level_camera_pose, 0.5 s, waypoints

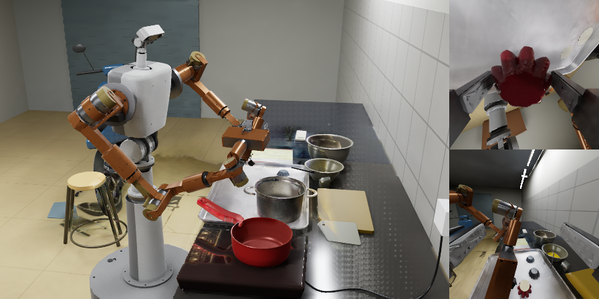R 114 513 1674, 34 -18 92, 94 -1 -35, 83. L 51 751 1760, -38 87 -32, -5 -37 -93, 63. Camera 848, 0 34 94, 100 0 0
R529628669534482592594499465083 L513688690462587468495463407063

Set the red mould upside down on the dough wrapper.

R529628669534482592594499465084 L532696703500600499514499401060
